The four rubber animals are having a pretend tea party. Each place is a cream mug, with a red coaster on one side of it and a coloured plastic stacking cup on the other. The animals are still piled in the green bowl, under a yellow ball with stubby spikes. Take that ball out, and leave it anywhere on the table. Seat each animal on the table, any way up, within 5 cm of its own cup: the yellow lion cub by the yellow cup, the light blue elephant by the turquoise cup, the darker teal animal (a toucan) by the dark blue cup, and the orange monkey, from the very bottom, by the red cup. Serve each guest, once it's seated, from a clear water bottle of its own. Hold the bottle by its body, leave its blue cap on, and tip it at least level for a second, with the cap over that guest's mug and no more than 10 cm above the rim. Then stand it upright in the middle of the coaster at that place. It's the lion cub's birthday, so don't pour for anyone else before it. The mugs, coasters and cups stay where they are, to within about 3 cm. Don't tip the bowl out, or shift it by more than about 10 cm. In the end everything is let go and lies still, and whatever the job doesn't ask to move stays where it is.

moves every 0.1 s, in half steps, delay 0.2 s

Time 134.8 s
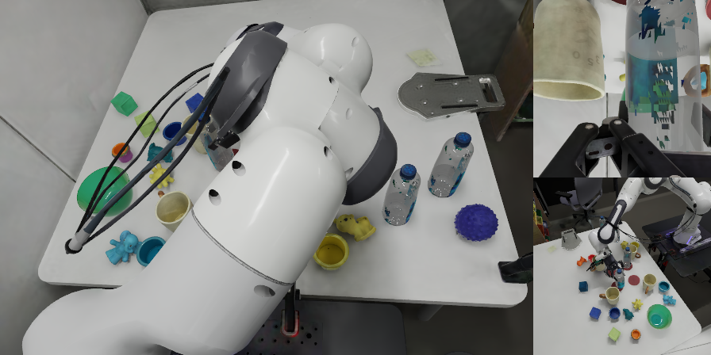C556 R430686403419557485516497401062e496580316

R516504535507504507490
R518500534507502507490
R517498532507502505490
R520496534507504505490
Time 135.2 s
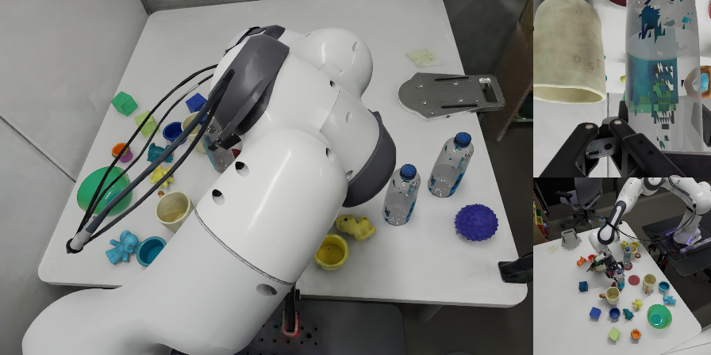C556 R429688404419557486515497401062e496581316

R519496532505504506490
R517496528505502506490
R515496525503502506490
R510496519
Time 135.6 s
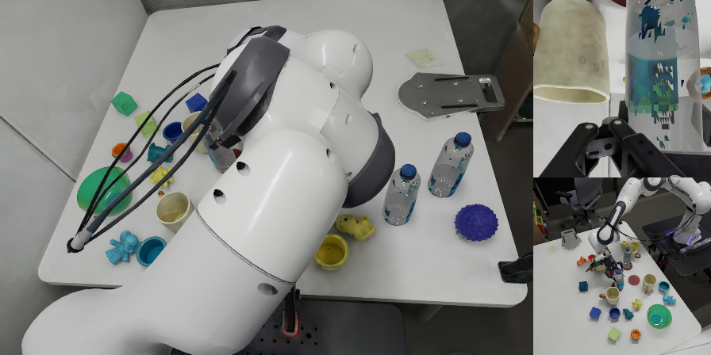C556 R430688405418556486515498401062e496583316

R503496512
R499494506
R496494502
R496494500
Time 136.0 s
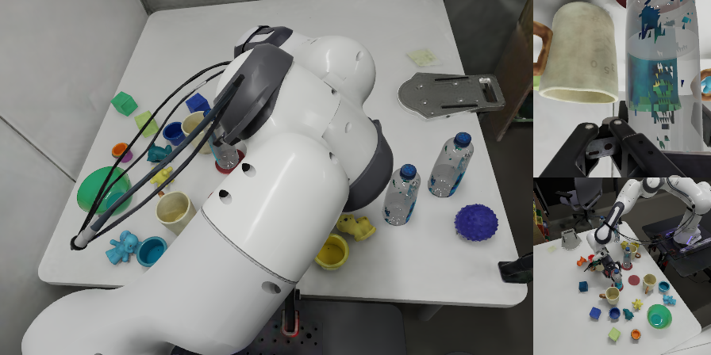C556 R432688407417555487515499401062e497585317

R498496498
hold
hold
hold
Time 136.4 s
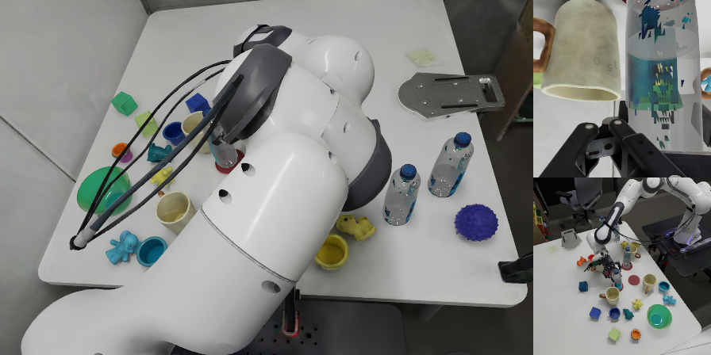C556 R432687408417554488514500401062e496585317

hold
hold
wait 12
R500498500502500498526
R500496500502500498526
